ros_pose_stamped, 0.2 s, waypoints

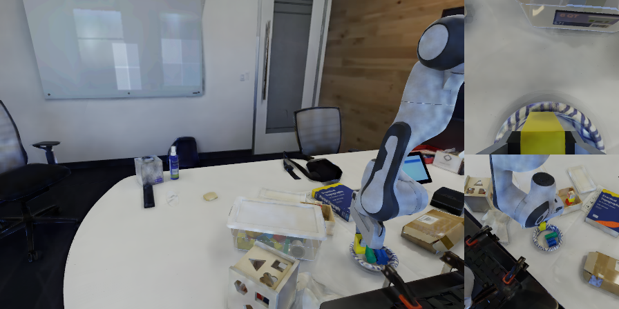R 419 -32 98, 1 4 -100, 92 -40 -1, 27. Camera -147 603 660, 89 -28 -35, -29 -96 2
pose: {position: {x: 0.4195, y: -0.0319, z: 0.0980}, orientation: {x: -0.837, y: -0.546, z: -0.018, w: 0.015}}
gripper: {position: 0.0269}

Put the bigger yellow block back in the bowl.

pose: {position: {x: 0.3837, y: -0.0659, z: 0.0968}, orientation: {x: -0.840, y: -0.543, z: 0.006, w: -0.004}}
gripper: {position: 0.0227}
